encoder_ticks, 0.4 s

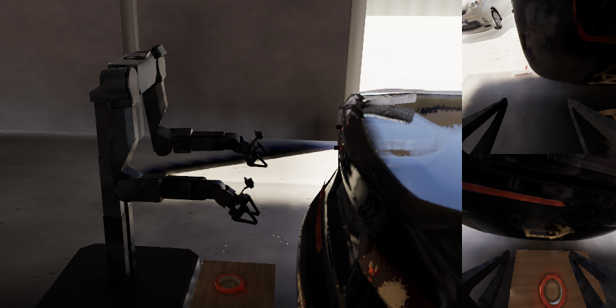R joints -6 9 0 -85 0 0 34, 606 -275 735, 83 -9 -54, -1 -99 15, 99. L joints 6 -8 1 86 0 -1 -34, 611 269 748, 85 8 -52, 2 -99 -13, 99. Torso joints 80. Base. Camera 716 -1961 1590, -11 93 -34, 99 12 0
1984,2150,2051,1082,2048,2047,2434,99,2114,1962,2059,3030,2050,2041,1666,99,80,0,0,2048

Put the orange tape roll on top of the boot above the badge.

1984,2150,2051,1082,2048,2047,2434,99,2114,1962,2059,3030,2050,2041,1666,99,80,16,12,2048
